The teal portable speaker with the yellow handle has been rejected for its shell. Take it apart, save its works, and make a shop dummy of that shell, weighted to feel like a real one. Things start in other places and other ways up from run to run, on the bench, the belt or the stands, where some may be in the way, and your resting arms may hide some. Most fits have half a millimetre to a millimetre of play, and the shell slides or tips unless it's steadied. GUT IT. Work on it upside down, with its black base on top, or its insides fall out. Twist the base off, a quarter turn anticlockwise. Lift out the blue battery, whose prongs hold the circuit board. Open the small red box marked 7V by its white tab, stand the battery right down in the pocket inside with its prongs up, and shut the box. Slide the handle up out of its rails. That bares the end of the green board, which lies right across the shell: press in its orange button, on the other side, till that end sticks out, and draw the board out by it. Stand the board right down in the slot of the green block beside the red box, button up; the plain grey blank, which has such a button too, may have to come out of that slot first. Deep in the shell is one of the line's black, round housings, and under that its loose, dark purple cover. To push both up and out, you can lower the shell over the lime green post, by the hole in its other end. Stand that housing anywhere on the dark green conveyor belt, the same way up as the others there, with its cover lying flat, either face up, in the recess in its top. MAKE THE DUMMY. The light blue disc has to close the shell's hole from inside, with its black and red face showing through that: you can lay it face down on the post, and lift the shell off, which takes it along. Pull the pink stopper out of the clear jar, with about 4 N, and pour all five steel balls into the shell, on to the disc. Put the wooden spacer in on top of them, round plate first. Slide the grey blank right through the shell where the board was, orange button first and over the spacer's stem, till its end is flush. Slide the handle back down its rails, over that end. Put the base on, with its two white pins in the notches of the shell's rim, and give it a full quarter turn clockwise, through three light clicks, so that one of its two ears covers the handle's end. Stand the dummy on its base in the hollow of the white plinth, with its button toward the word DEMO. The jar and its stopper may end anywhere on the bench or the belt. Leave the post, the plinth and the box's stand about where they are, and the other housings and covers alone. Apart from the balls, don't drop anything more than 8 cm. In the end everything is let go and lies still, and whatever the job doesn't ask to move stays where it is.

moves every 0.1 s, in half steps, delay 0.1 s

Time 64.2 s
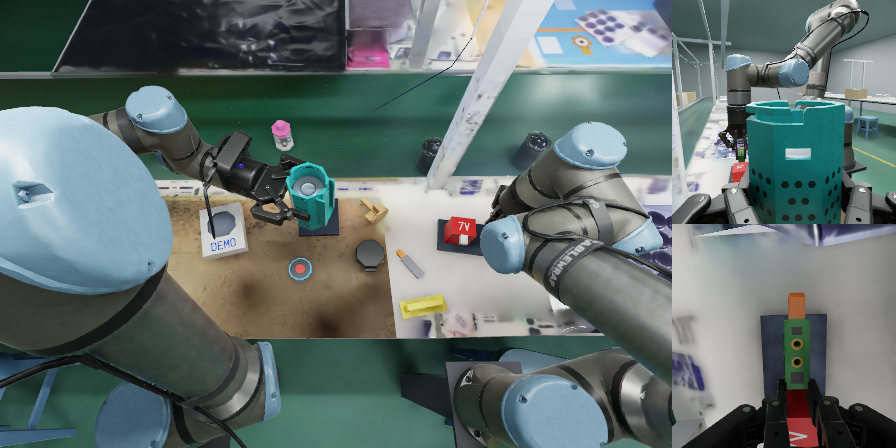C565 R589669323500600502484502401024 L492628319593500464464500407069

R501502497500500500509
hold
hold
hold
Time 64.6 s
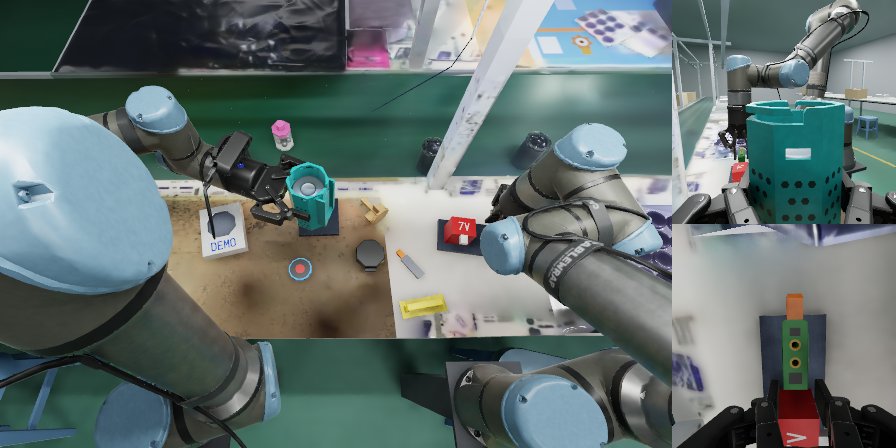C565 R589669322500600502484502401036 L492628319593500464464500407069

hold
R500484500
R500468500
R507450500502500511500
R516444499502500522500
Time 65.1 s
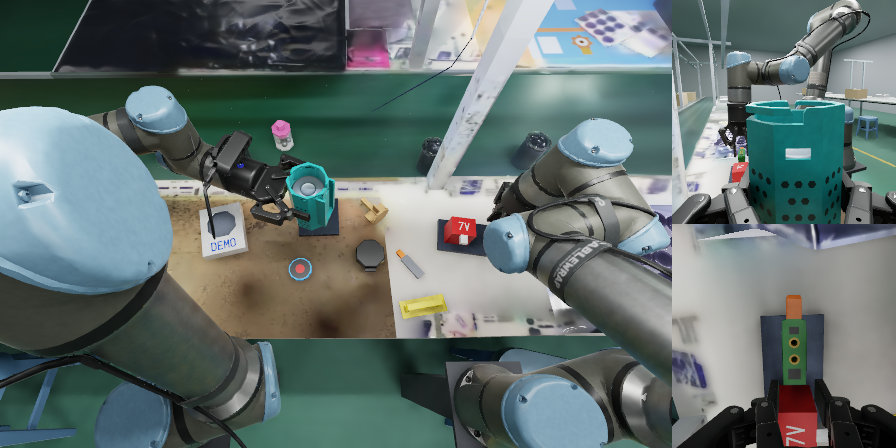C565 R589666322499600502484502401036 L492628319593500464464500407069

R537446496506500548500
R550452493509498565500
R566480492514498583500
R569504493514498588500
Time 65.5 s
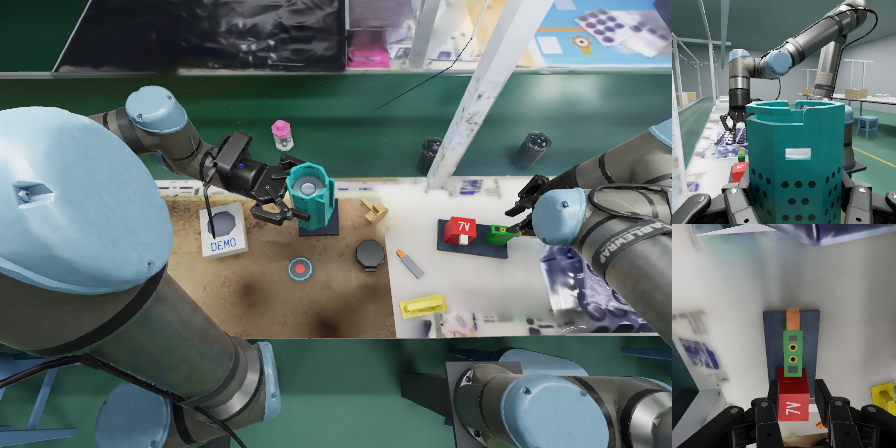C565 R596657321468595506485501401036 L492628319593500464464500407069

R570532492514500590500
R566542492514500583500
R552542493509500565500
R540536496508500547500
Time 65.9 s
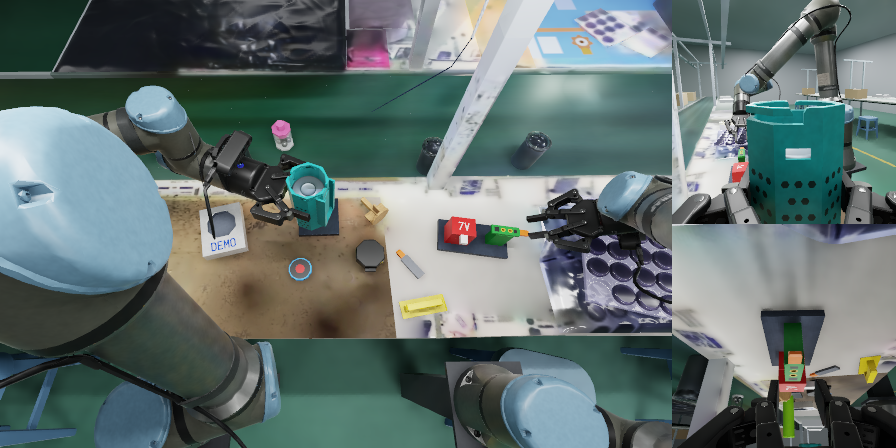C565 R607661320427567511485501401036 L492628319593500464464500407069

R520518497503500524500
R509508499502500511500
hold
hold
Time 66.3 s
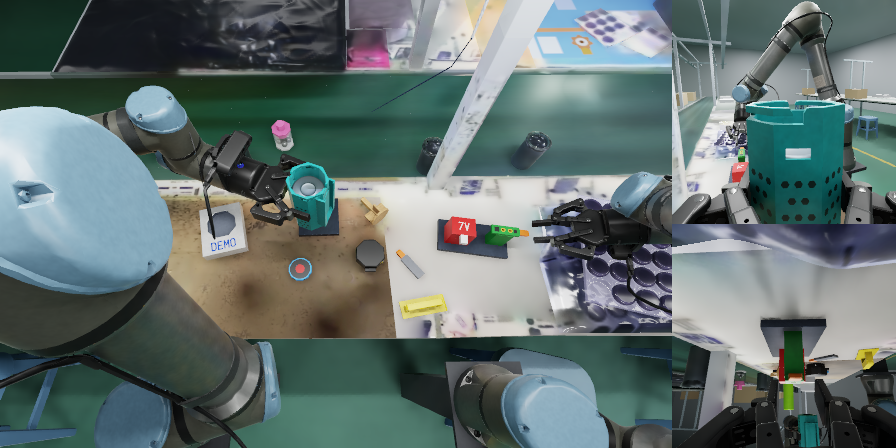C565 R611665319415550513485501401036 L492628319593500464464500407069

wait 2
R483512503
R465522505
R455528507
R460524504
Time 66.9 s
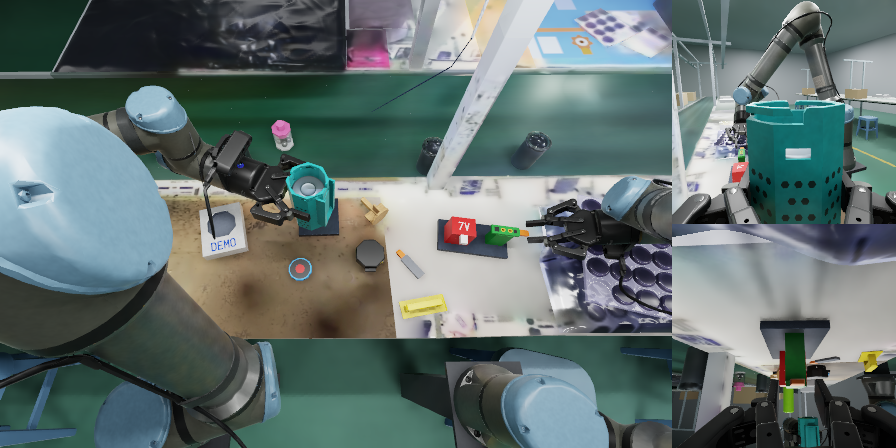C565 R609667320415551513485501401036 L492628319593500464464500407069

R476514503
R490506499
R500500500500500500464
R500500500500500500464
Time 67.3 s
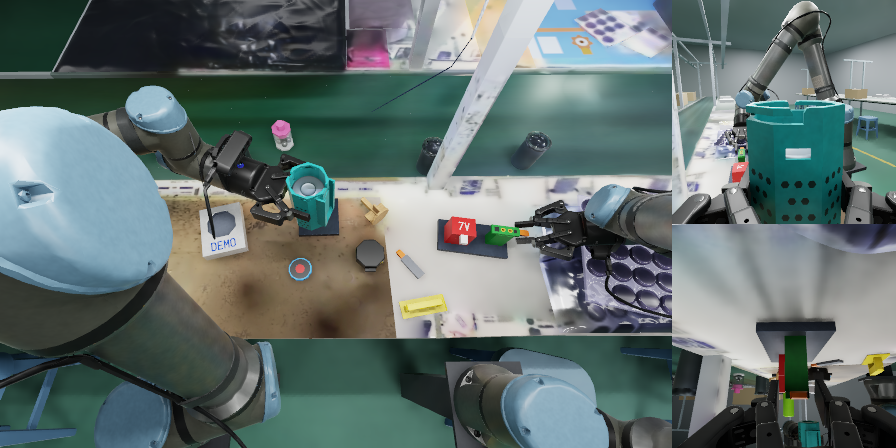C565 R604670320415551513485501401036 L492628319593500464464500407069

R500500500500500500464
R500500500500500500478
R500500500500500500479
R500500500500500500479
R500480500501498497490
R500460500504496495490
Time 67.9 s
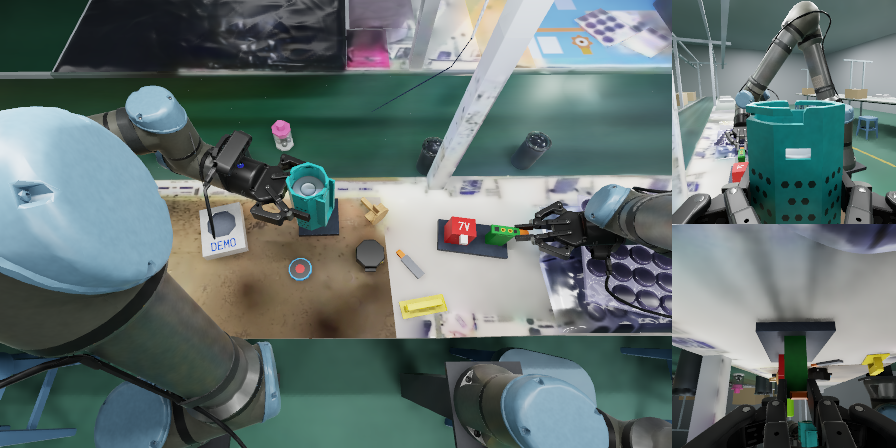C565 R604669320415551513485501401022 L492628319593500464464500407069

R496444500514484482490
R493444500525472468490
R491446501535458450490
R491448501541452444490
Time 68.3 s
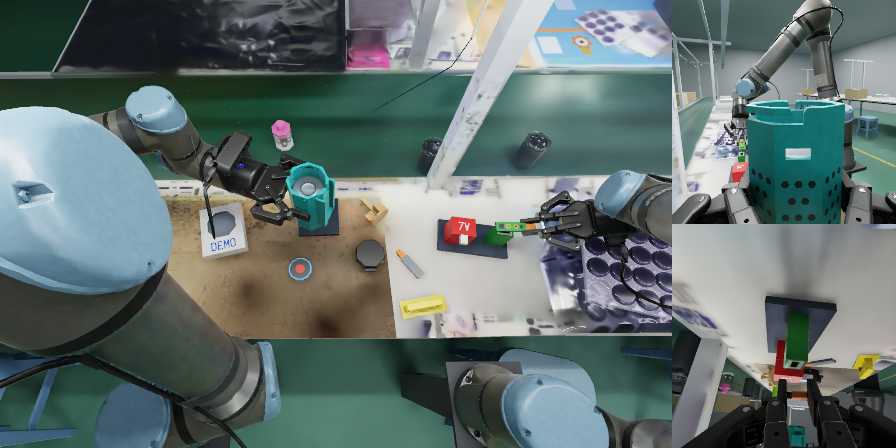C565 R603660320421561509498512401022 L492628319593500464464500407069

R489456502545446439490
R488464500545446439490
R489474502545446439490
R491482501545446439490
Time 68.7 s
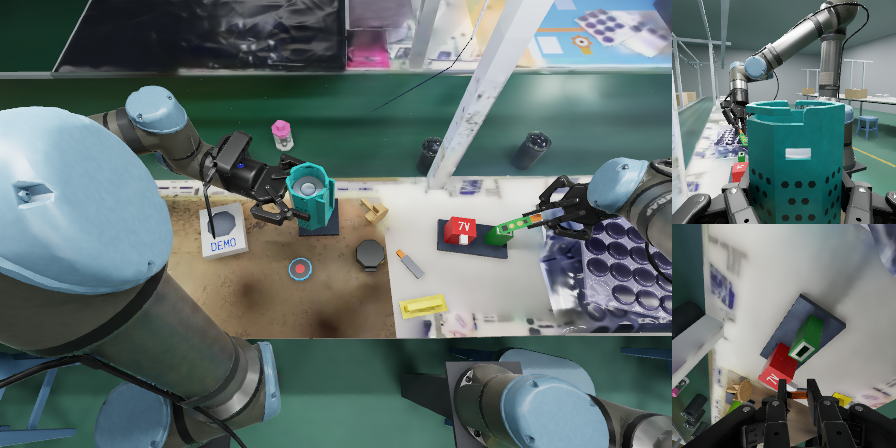C565 R602653321447585507539532413022 L492628319593500464464500407069

R492490503545446439490
R490494504545446439490
R489500505545448439490
R488502503544446438490
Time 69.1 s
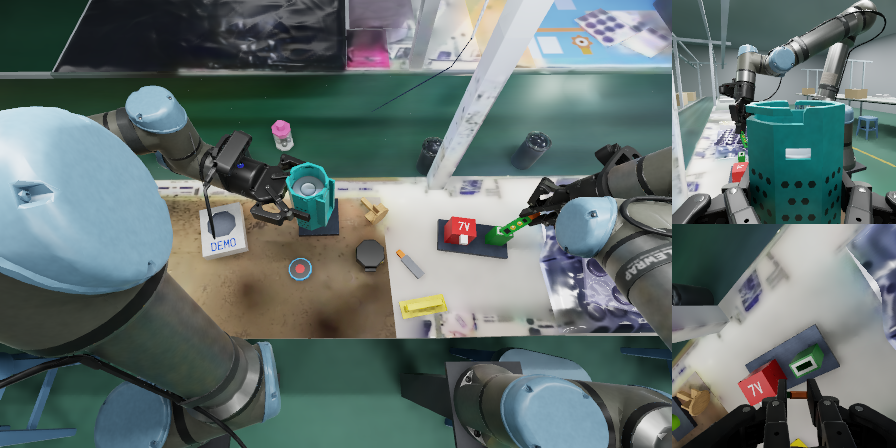C565 R600651321478595521577530443022 L492628319593500464464500407069

R490504504541450441490
R490504504539452445490
R492506503531464459490
R494506501525472468490
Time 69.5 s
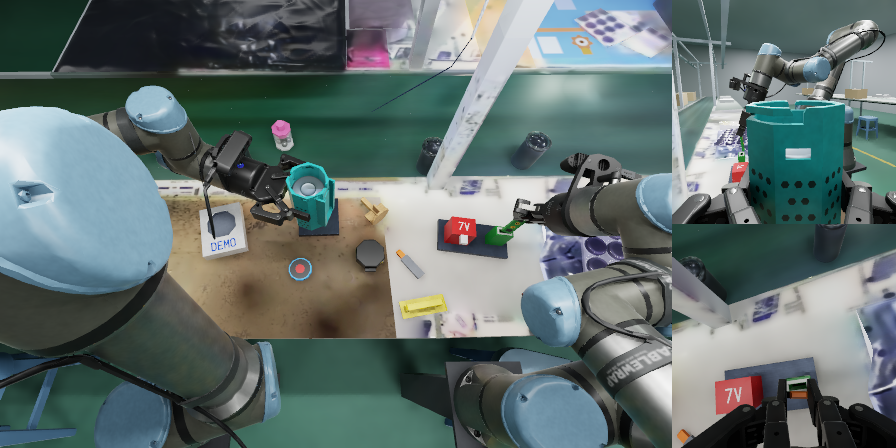C565 R599651322501592540596511473022 L492628319593500464464500407069

R498504501511486484490
R500502500505494492490
hold
hold
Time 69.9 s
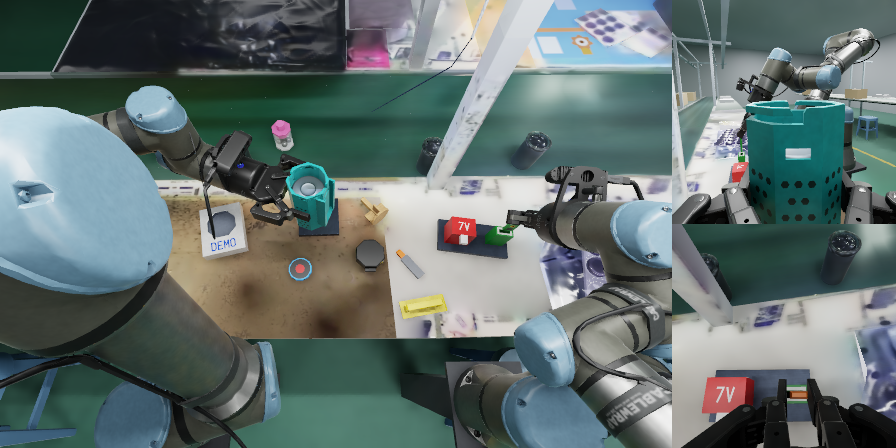C565 R598652322508586550599499485022 L492628319593500464464500407069

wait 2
R500512500
R501522502
R501534502
R501534502
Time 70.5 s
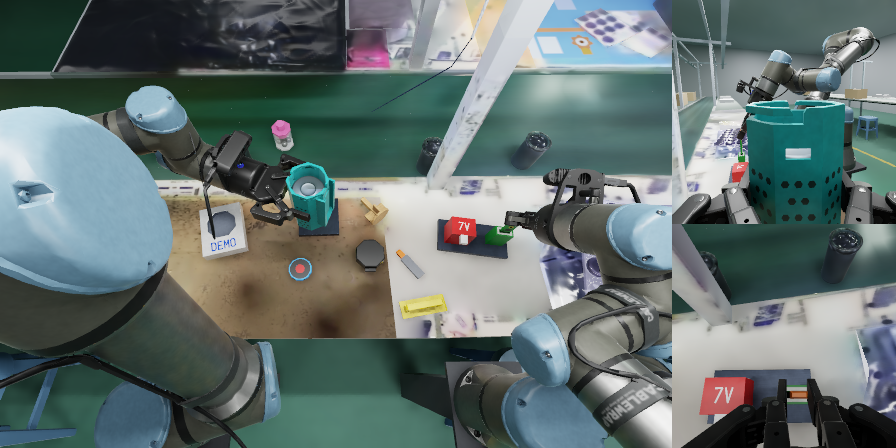C565 R598654323508586551599499485022 L492628319593500464464500407069

R500536500
R500536500
R502536499
R502536499
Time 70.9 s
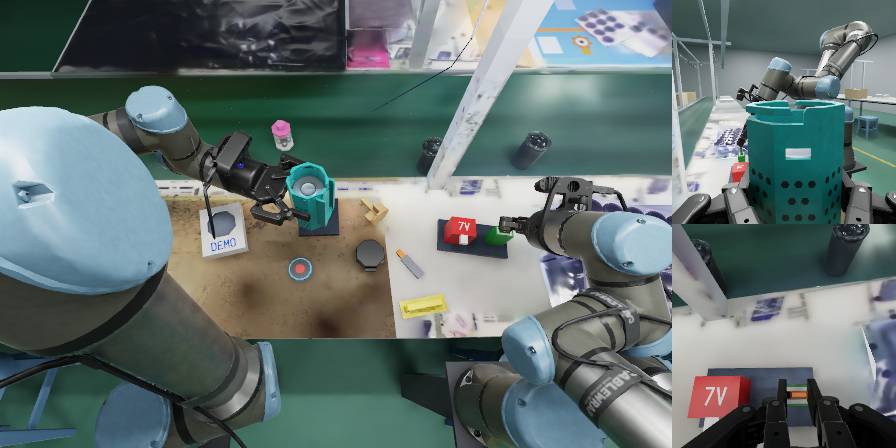C565 R598661323508586550599499485022 L492628319593500464464500407069

R502534499
R500534500
R500520500
R500508500
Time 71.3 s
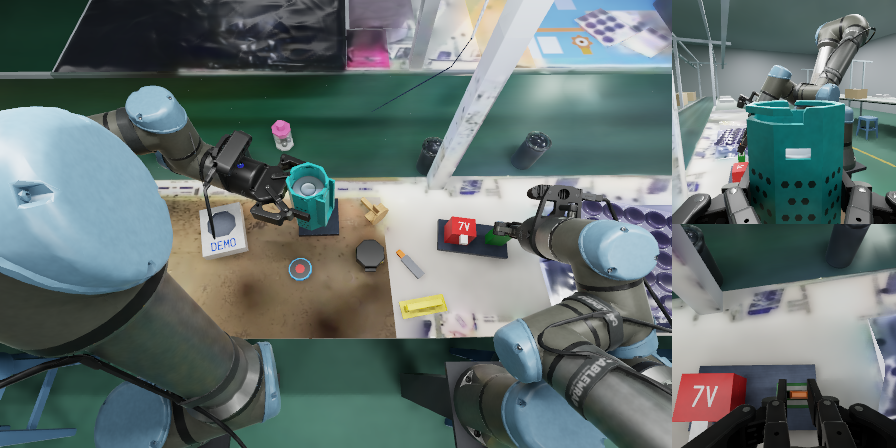C565 R598667323508586550599499485022 L492628319593500464464500407069

R500500500500500500515
R500500500500500500515
R500500500500500500515
R500500500500500500509
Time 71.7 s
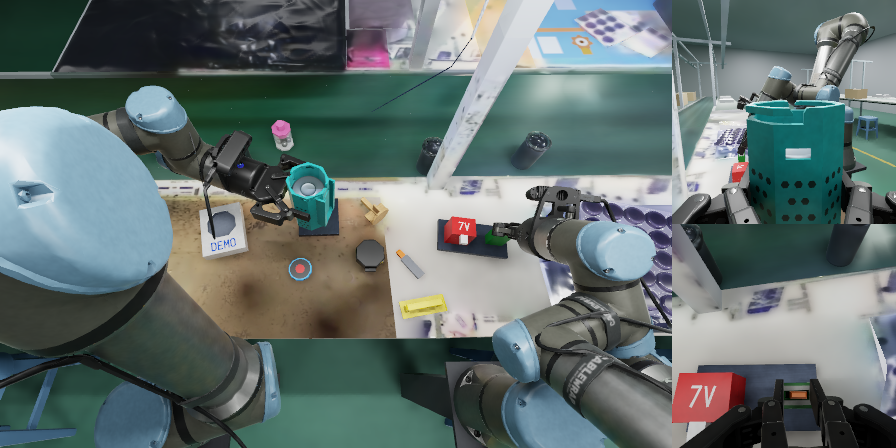C565 R598667323508586550599499485032 L492628319593500464464500407069

hold
hold
R498476485 L503484524500496500490
R495450470 L504470549499494498490
R475434471504492502500 L508482577498490497490
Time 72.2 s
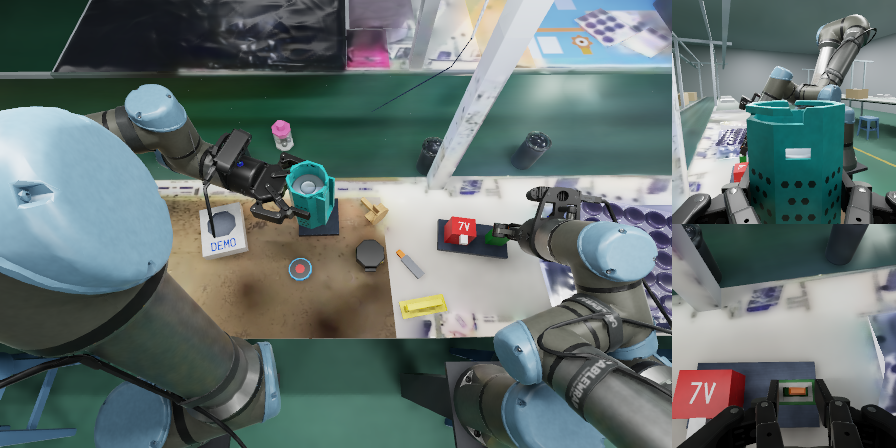C565 R598665321508586550599499485036 L492627321594500465465500406069

R459442483505484504500 L509506586497490495490
R417448499510464505500 L509530575500492496490
R389448510514450508500 L506536555500494496490
R361450518517436508500 L504526526
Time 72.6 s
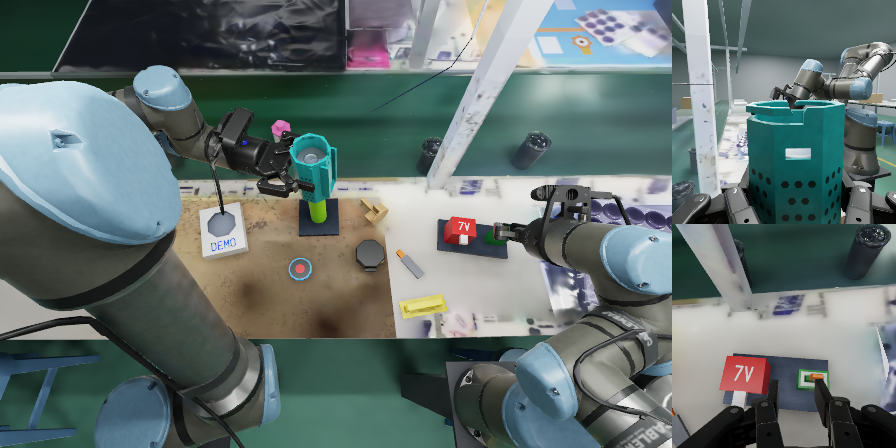C565 R588654318499584554600502499036 L493628335595497470470500405069

R356454519517434508500 L502510511
R353454513518432510528
R353454506518432510528
R352454500518432510527
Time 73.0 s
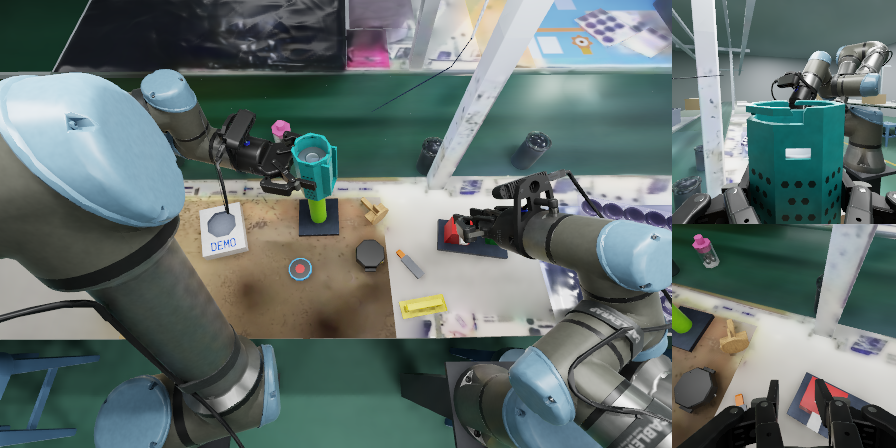C565 R562646321470577557591505541043 L493631338596496471471500404069

R351454496520432509515
R358456491517436508500
R367458491517440508500
R398466490513454506500
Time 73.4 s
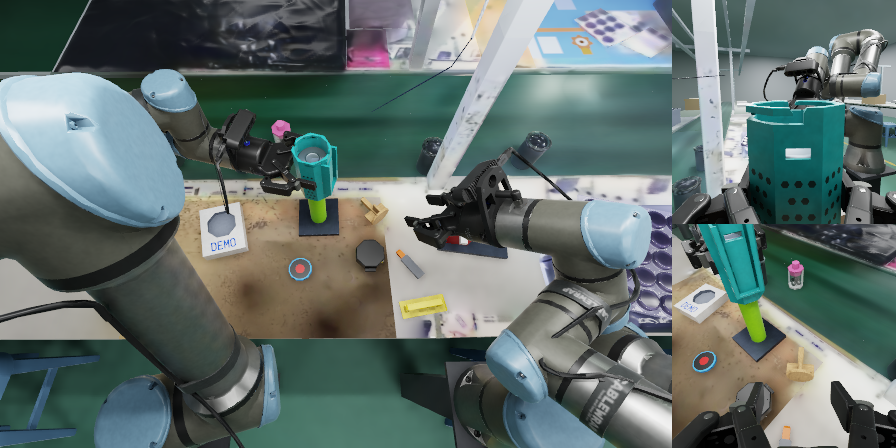C565 R539639320446569548569504572064 L493630338596496471471500404069

R425476492510464505500
R462488495504482502500
R483494499501492502500
hold
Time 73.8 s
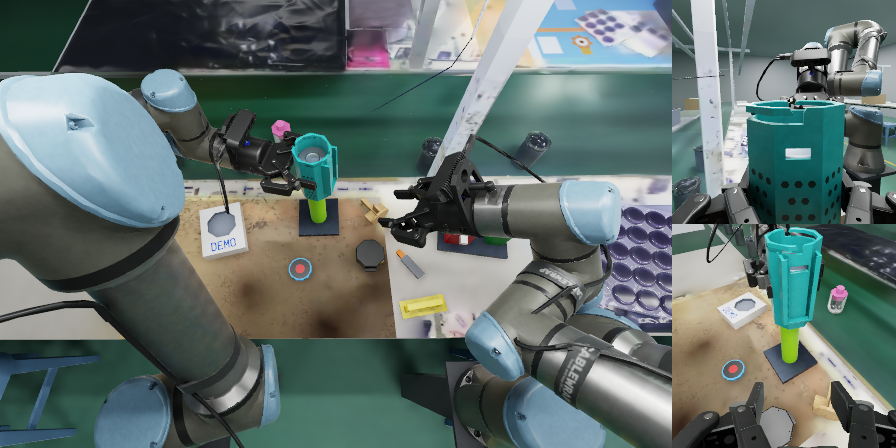C565 R523634319433564538549500587064 L493630338596496471471500404069

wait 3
L496508500
L489514502
L491524501
L494526501
L498538501
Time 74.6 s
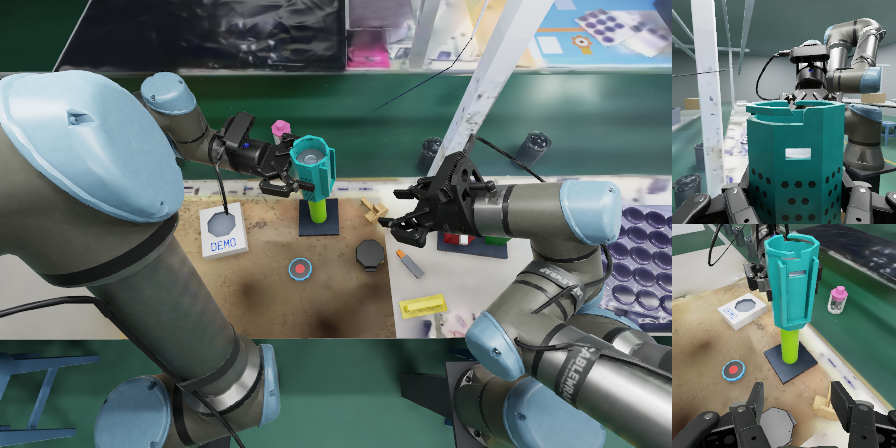C565 R523634319433564538549501587064 L492633338596496471471500404069

L498548501
L498568501
L498580501
L498588501
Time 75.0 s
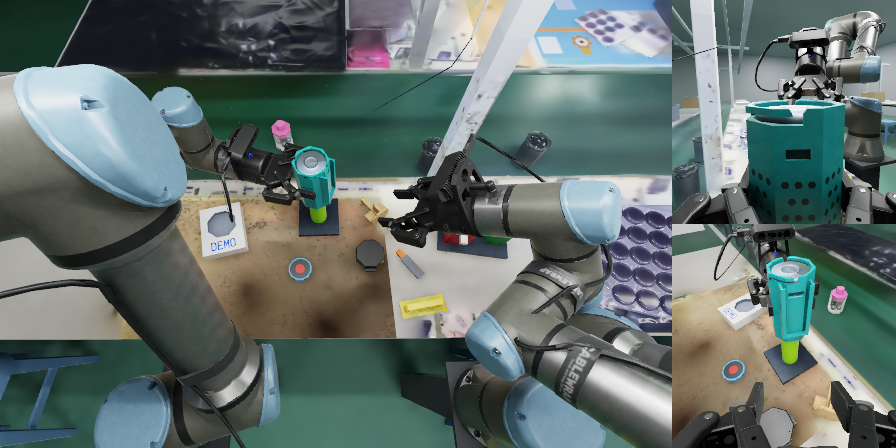C565 R523634319433564538549501587064 L492642337596496471471500404069

L498588501
L498586501
L498584501
L498568501
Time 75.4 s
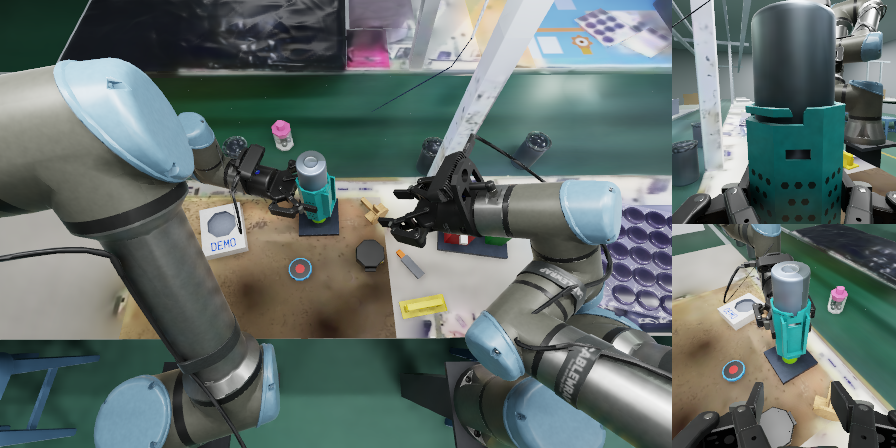C565 R523634319433564538549501587064 L492658337596496471471500404069

L498554501
L500528500
L500514500
L498502501498500501519
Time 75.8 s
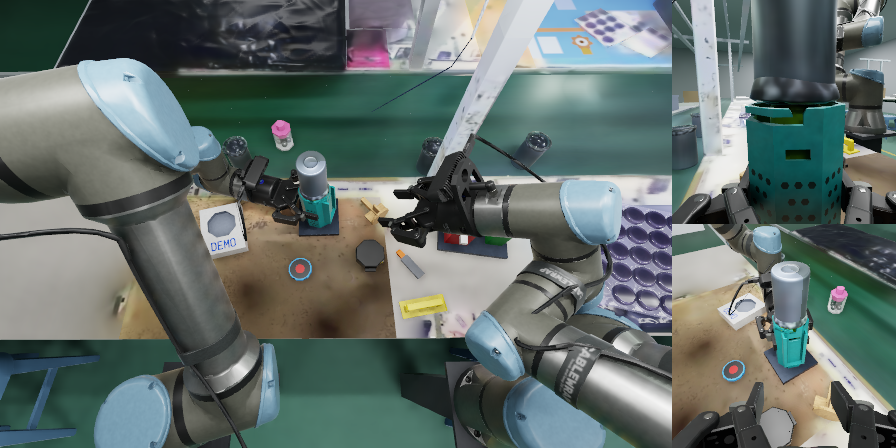C565 R523634319433564538549501587064 L492666338596496471471500404069

L498502501498500501519
L498502501498500501519
L498502501500500500512
hold
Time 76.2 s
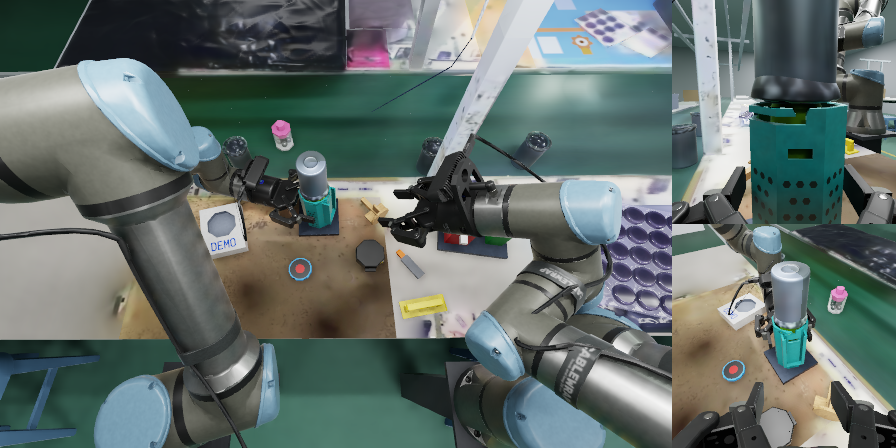C565 R523634319433564538549501587064 L492666338596496471471499404088

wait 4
L498474501497500492500
L494450501495500484500
L490422504493498474500
L488412503493498469500
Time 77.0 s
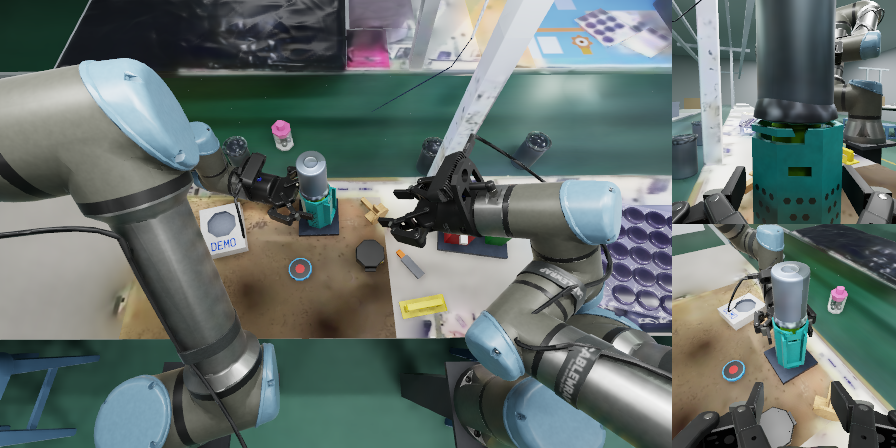C565 R523634319433564538549501587064 L492660338595489471471499404088

L489406505492500468500
L488406503492500468500
L492424503491500475500
L494440501495500480500
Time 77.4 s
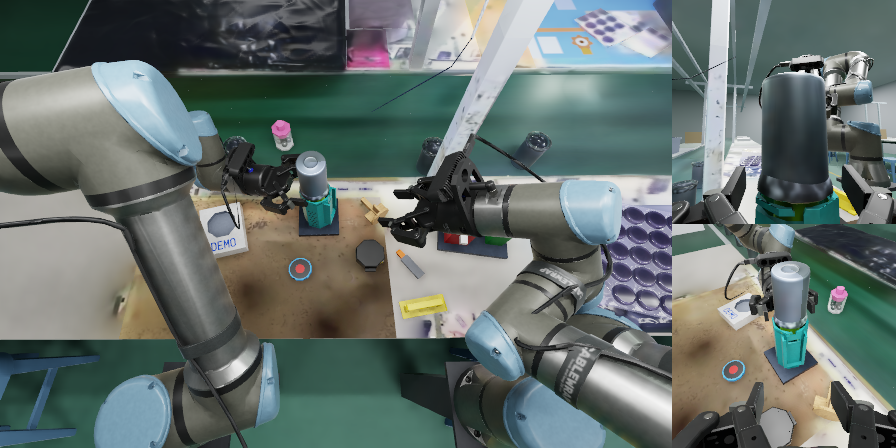C565 R523634319433564538549501587064 L489644339591469473471500404088

L498470501496500490500
L500488500
L502500499500500500460
L500500500500500500460
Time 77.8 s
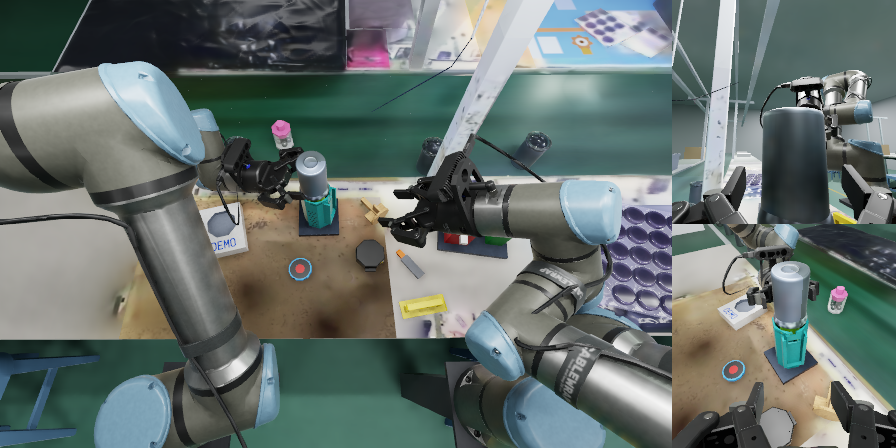C565 R523634319433564538549501587064 L488638339589463474472500404086

L500500500500500500460
L500500500500500500460
L500500500500500500460
L500500500500500500460
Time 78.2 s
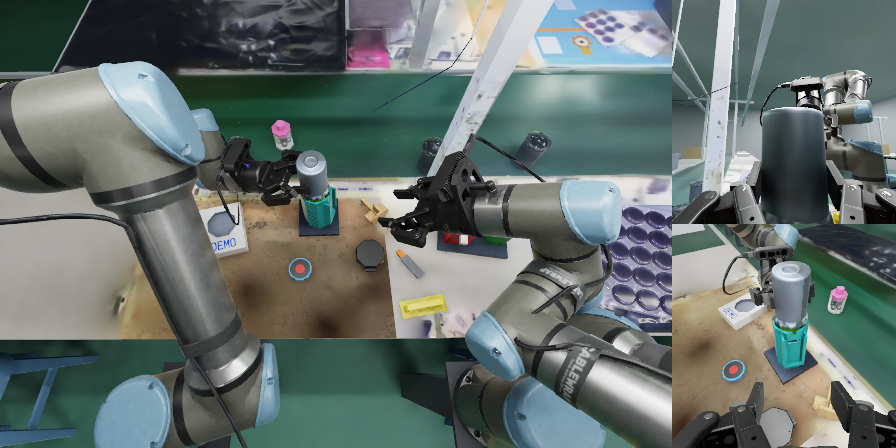C565 R523634319433564538549501587064 L488638339589463474472500404059

L500500500500500500460
hold
L500484500
L500468500
L506456506512500497490
